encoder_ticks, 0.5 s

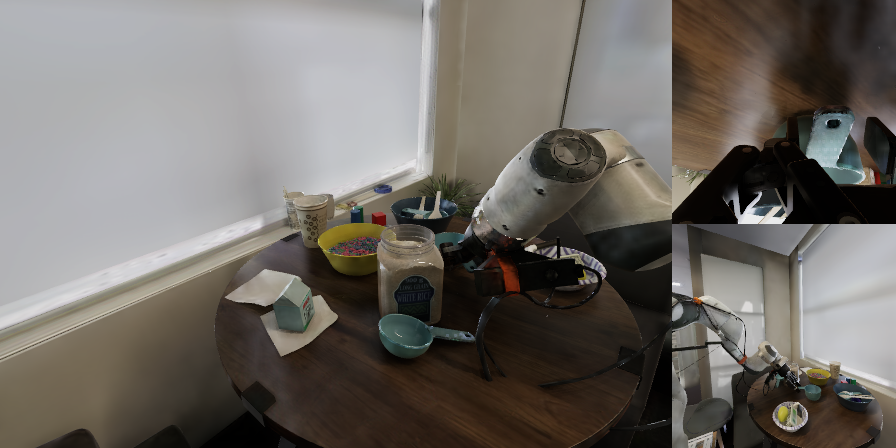R joints 10 -7 4 -139 -61 142 100, 554 52 46, 50 -43 -75, 63 78 -2, 50. Camera 293 622 393, 68 -62 -38, -70 -71 -8
2163,1974,2092,466,1353,3663,3186,50

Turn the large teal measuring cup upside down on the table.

2163,1976,2172,410,1044,3539,3521,50
